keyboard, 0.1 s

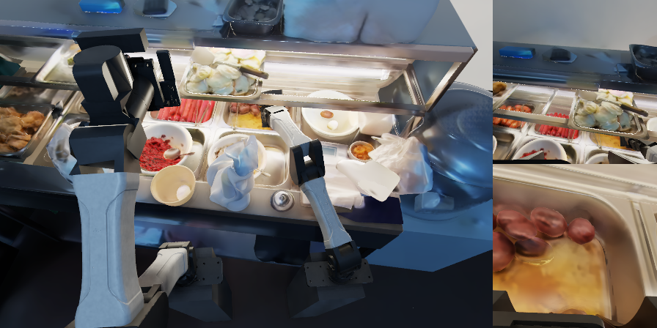R 114 899 804, 24 68 69, 97 -19 -14, 51. L -197 370 441, -4 21 98, 100 -2 4, 74. Camera 842, -2 83 55, 100 2 0

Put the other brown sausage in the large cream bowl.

R> d1 x15
